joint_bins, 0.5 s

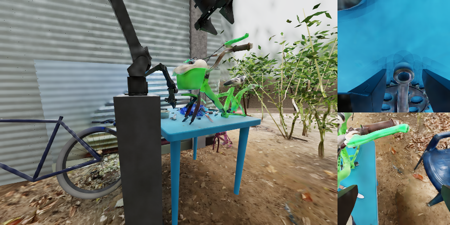R joints 0 69 73 -44 0 0, 348 -211 458, 76 0 -65, -1 -100 0, 86. L joints 39 154 106 -39 11 -106, 392 484 28, 16 -12 -98, 57 82 -1, 38. Camera -13 -641 205, 29 94 -19, 96 -29 0

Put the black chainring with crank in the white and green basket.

128 128 128 128 128 128 254 128 131 129 131 128 127 0
